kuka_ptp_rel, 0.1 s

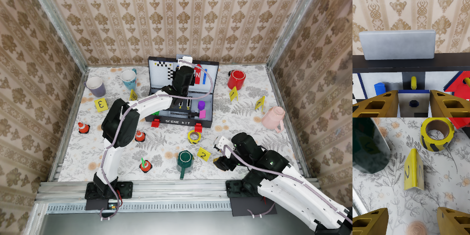R joints 40 27 26 -51 -8 -9, 117 -169 105, 36 50 -79, 81 -59 -1, 45. L joints -45 123 94 11 -33 -9, 514 -37 210, 95 -14 -27, -14 -99 0, 27. Camera -159 8 901, 51 0 -86, -1 -100 -1

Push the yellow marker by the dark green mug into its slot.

R: PTP_REL {A1 -0.11, A2 0.07, A3 0.04, A4 0.01, A5 -0.20, A6 -0.10}
R: GRIP(46.2)
L: PTP_REL {A1 0.02, A2 0.00, A3 -0.08, A4 0.09, A5 0.02, A6 0.01}
L: GRIP(16.6)
